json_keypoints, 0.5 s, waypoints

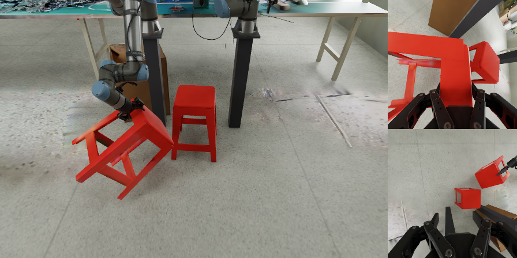R -356 -284 219, -5 10 -99, 5 99 10, 88. L -538 320 -245, 53 -32 -79, 36 -76 54, 71. Camera -1612 -3 553, 76 2 -64, 1 -100 -1
{"right": {"points": [-350.6, -295.9, 337.8, -358.8, -337.6, 213.4, -353.9, -230.7, 223.7]}, "left": {"points": [-601.7, 357.9, -150.6, -522.1, 285.3, -220.4, -554.6, 354.7, -270.0]}}

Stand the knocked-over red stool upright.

{"right": {"points": [-350.8, -295.6, 337.9, -358.9, -337.4, 213.5, -354.1, -230.4, 223.7]}, "left": {"points": [-537.9, 541.2, -173.5, -490.4, 433.6, -208.2, -492.2, 459.2, -252.3]}}
